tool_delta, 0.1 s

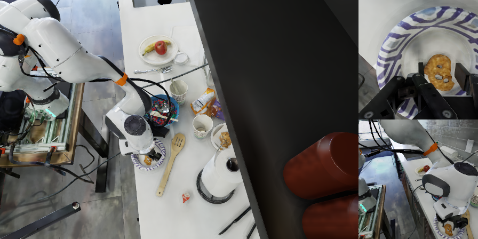R -128 992 325, 2 100 4, 86 0 -51, 48. Camera 1010, 1 89 45, 100 -1 0

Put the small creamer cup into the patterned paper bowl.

R500497497500501499499
